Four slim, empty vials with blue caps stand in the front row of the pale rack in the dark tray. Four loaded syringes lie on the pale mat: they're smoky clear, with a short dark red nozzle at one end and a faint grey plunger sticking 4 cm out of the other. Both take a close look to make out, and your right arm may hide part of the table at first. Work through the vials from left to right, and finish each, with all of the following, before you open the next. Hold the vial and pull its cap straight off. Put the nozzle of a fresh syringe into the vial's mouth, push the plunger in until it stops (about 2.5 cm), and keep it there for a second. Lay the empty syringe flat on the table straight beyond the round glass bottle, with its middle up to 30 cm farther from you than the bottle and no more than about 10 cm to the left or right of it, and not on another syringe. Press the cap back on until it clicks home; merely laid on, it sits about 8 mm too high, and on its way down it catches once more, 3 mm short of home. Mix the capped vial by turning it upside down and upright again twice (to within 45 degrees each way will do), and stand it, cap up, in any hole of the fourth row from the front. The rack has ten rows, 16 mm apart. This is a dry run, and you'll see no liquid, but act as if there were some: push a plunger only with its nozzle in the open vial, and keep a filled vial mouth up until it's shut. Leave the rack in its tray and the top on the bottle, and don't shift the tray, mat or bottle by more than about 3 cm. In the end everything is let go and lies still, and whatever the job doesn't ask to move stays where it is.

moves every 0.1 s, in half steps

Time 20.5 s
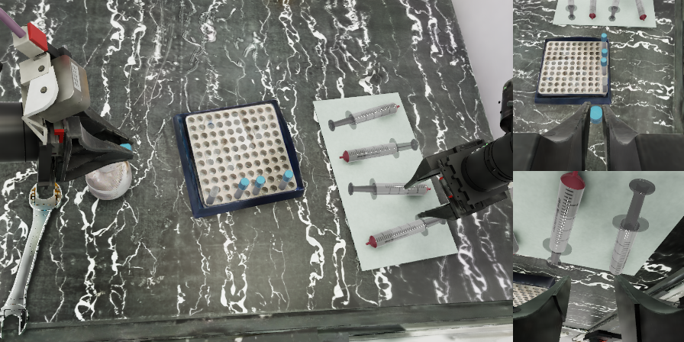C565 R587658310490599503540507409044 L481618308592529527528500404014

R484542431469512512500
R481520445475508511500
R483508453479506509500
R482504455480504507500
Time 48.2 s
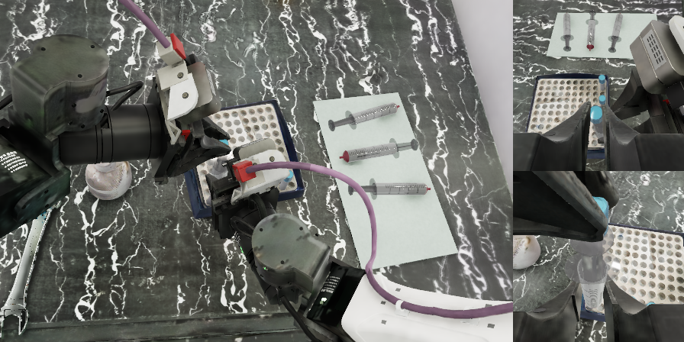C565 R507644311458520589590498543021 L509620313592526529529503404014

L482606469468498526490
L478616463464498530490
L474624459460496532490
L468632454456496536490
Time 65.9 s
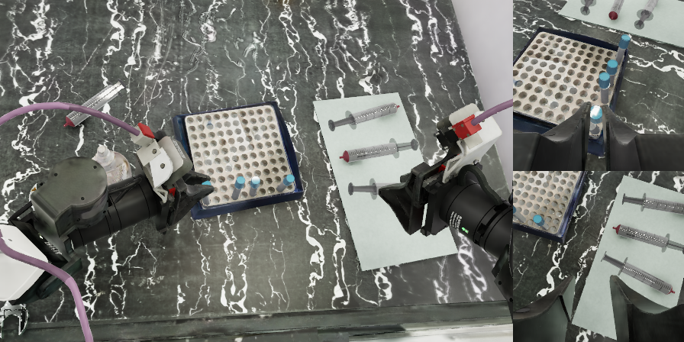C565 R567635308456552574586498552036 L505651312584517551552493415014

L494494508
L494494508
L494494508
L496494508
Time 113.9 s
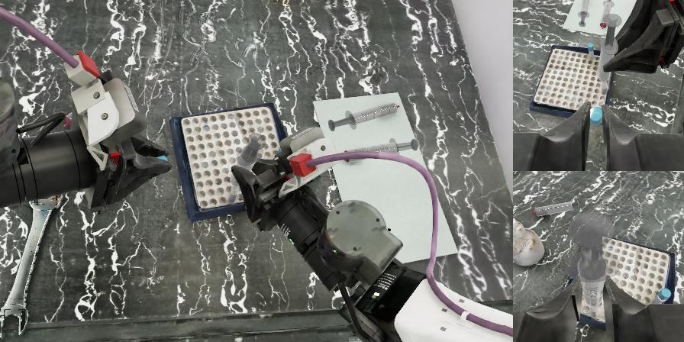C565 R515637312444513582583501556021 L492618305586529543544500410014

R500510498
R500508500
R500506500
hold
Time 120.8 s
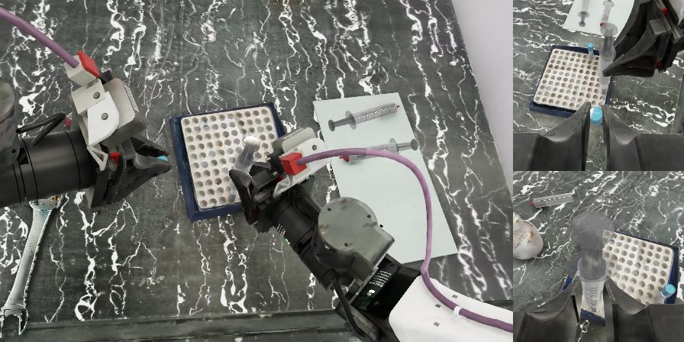C565 R515640312444518581582500557021 L492618305586529543544500410014

R498528502494500494490
R498518502
R498514502
R498510502
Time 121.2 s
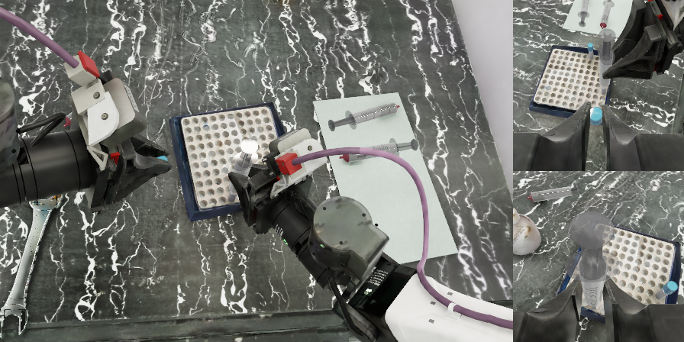C565 R515642312444519581582499557021 L492618305586529543544500410014

R498510502
R498510502
R498508502
hold
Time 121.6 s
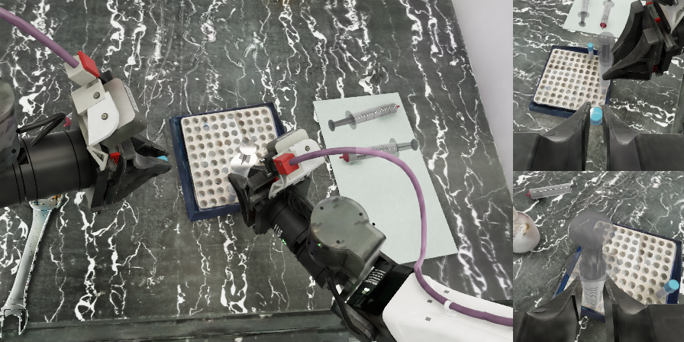C565 R515643312445520581582499557021 L492618305586529543544500410014

hold
hold
L515492511500494502490
L531482522500488502490
L569460528502492498490
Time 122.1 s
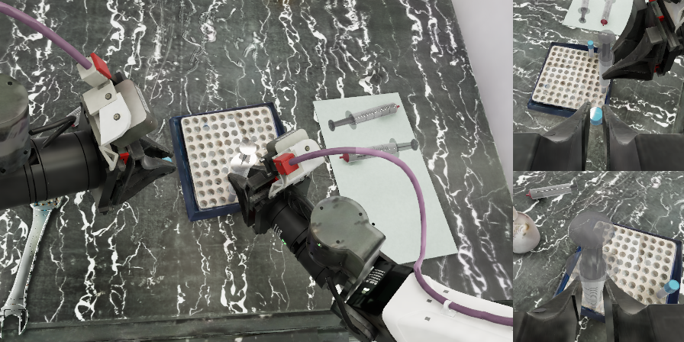C565 R515643312445520581582499557021 L494619306585532543545500411014

L599428530506496494490
L606424538509498490490
L602434544511496489490
L584456547509496490490
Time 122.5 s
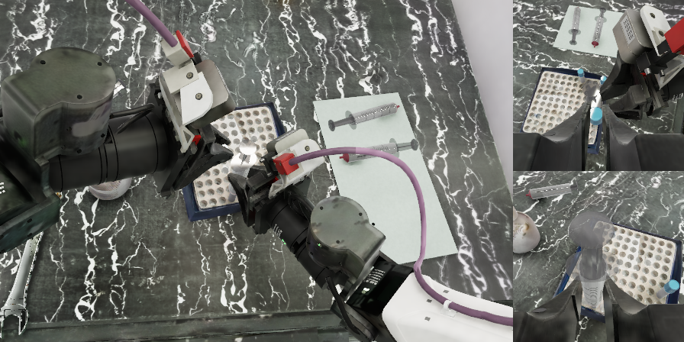C565 R515643312445520581582499557021 L510614309586531540542500409014

L576470544507496490490
L552478533509496490490
L535482522509496488490
L517488513509496488490
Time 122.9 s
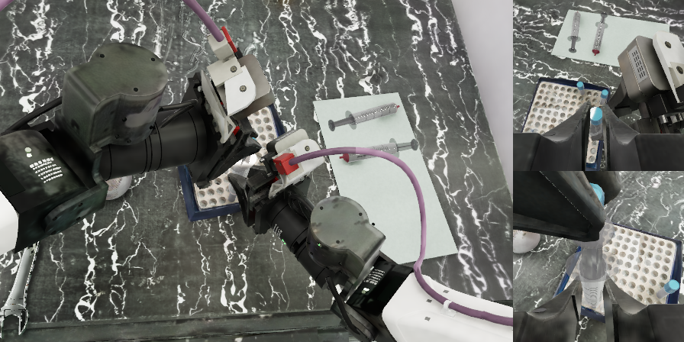C565 R515643312445520581582499557021 L517616313586531541543501410014

L511498511507496490490
L508518506504498494490
L506528504
L504534502500498498490
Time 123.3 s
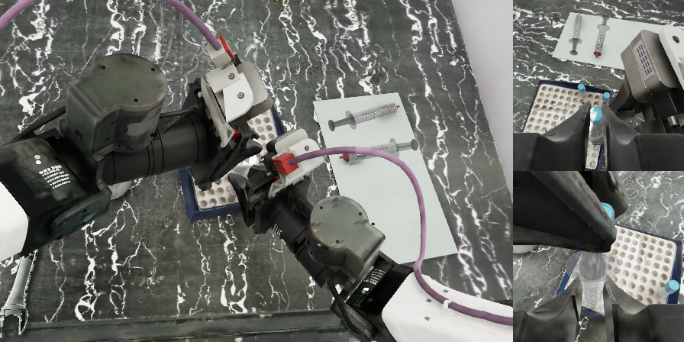C565 R515643313445520581582499557021 L518619313586528542543501410014

L502534502500498500490
L494554496492498506490
L488572491485498513490
L483586485481496519490
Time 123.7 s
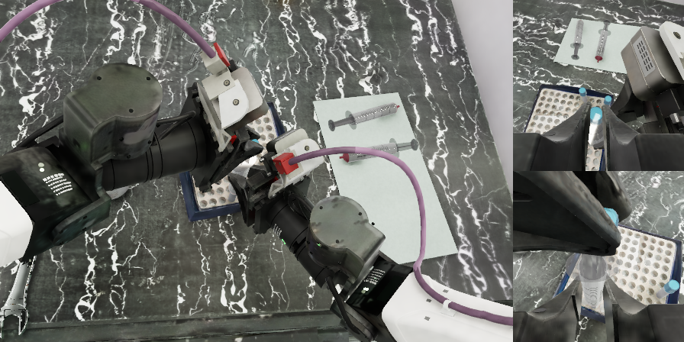C565 R515643313445520581582499557021 L518620314587525542543502410014

L477598481475496525490
L471610476470496530490
L467620472466496534490
L464632468464496538490
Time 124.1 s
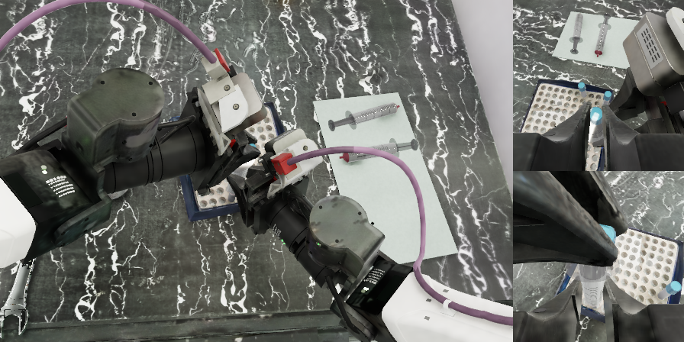C565 R514643312444521580582499558021 L518623313586528542543502410014

L458642464462496540490
L454648459460496542490
R504500502 L450652457458496544490
R504498502 L449662453455496548490
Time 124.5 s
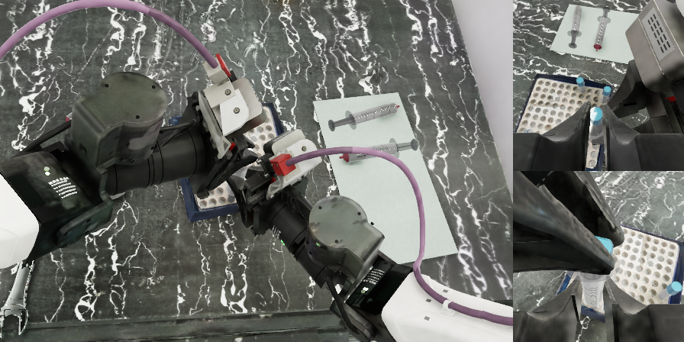C565 R514643312443521580581498558021 L517625313586530542544501410014

R504498502 L445672451451496549490
R504498502 L443674451451496551490
L443676451451496551490
L443676449451496551490
L441676449451496551490
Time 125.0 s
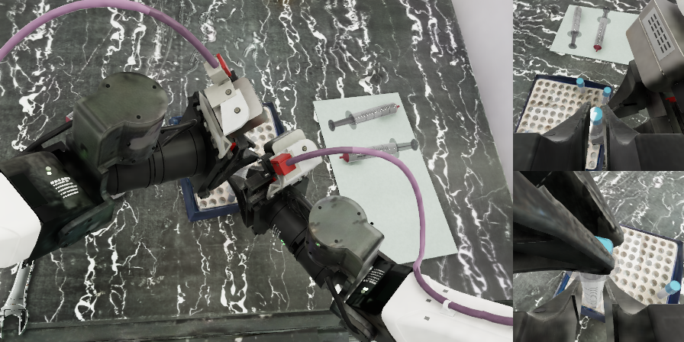C565 R514643312444521580582498558021 L518625313586529542544501410014

L441676449451496551490
L441676449451496551490
L441676449451496551490
L441676449451496551490
L441676449451496551490
L441676449451496553490
L439678447449496553490
L437680446449496553490
L437682446449496555490
L437684444449496555490
L443672451451496551490
L448662455455496546490
L462620468468496534490
L477580479479498521490
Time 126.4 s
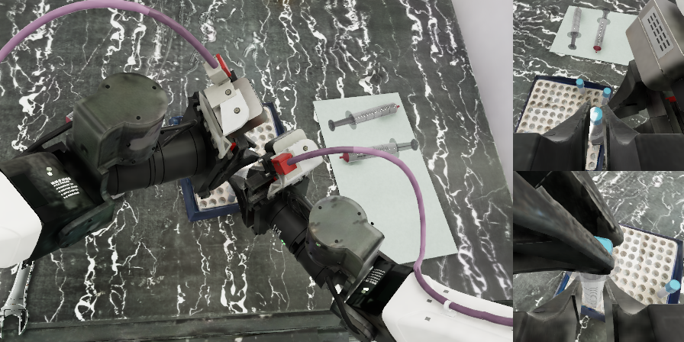C565 R514643312444521580582499557021 L518625313586529542543501410014

L487542487489498511490
L496504496498498502490
L494484492500500500490
L495460490504500494490
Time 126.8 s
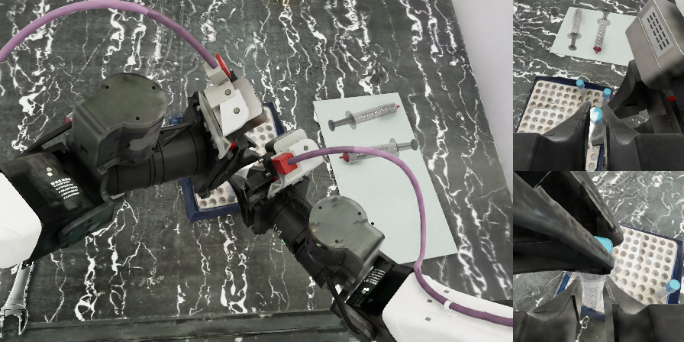C565 R514643312444521580582499557021 L518625313586528542543501410014

L475454477504502496490
L458448466504502496490
R500494500 L417480451494494506490
R500486500504500502490 L383520441483488519490
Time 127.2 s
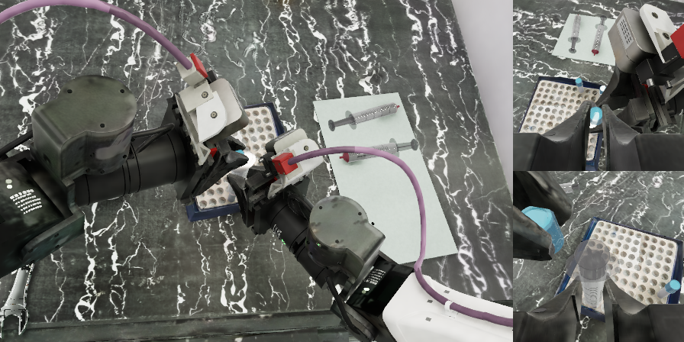C565 R514643312444520580582499557021 L511618308587526543544502410014

R502468500508500506490 L370536433479482525490
R504452500512500509490 L372532425478478529490
R508434496515500513490 L410510427485482521490
R510420495519500517490 L439496437491488514490
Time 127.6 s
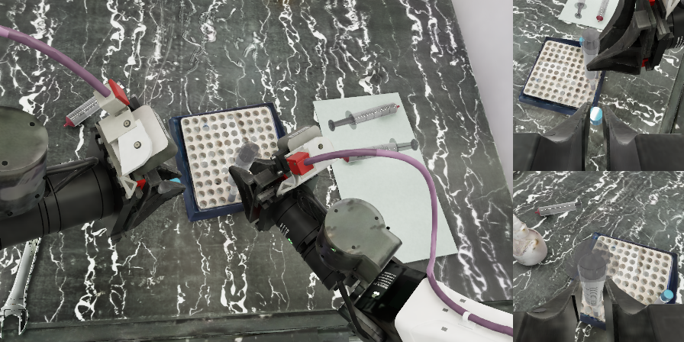C565 R515634312443511581582501557021 L495617297581534547550501414014

R511412489519500521490 L468506460491492512490
R513410487517500523490 L481516479491494510490
R492456492495496518490 L488516495494494508490
R472502498473492511490 L492508500496494506490
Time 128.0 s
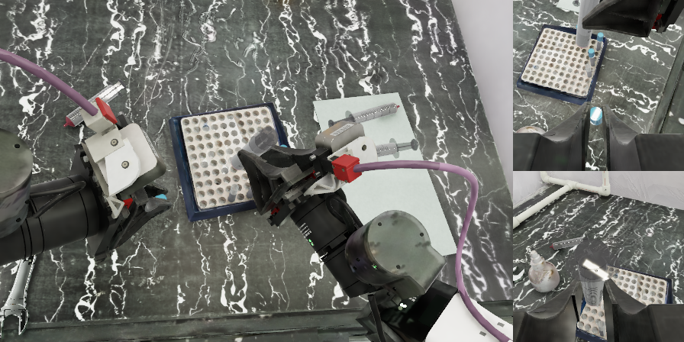C565 R516620310442497581581508558021 L492618294579538548551501414014

R437542525444488507490 L496504500498496502490
R413558545422488506490 L496502498
R404554565409492511490
R406550569403496515490
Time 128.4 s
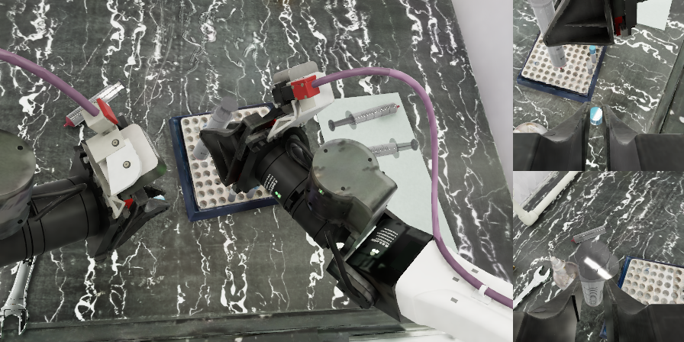C565 R502622319438518576577530556021 L492619294578540548553500415014

R420564566397502516490
R433578560393506514490 L500496500
R445592557389514510490 L500496500
R451596553387520508490
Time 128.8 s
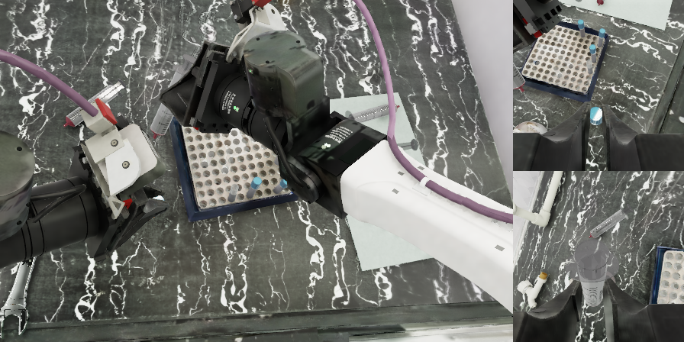C565 R490628332437544564574558533021 L492619293578540549553500415014

R449590553389526510490
R449584551393532510490
R448592531395536508490
R447600511396538504490
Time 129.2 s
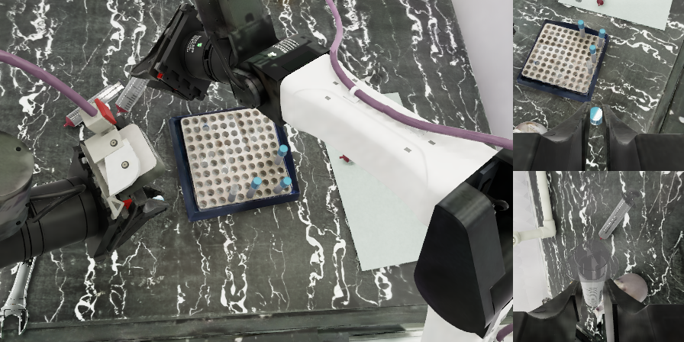C565 R478636344441565548571570492021 L492619293578540549553500415014

R444604497404536501490
R438602495412534499490
R446596497432528498490
R450590495448520499490
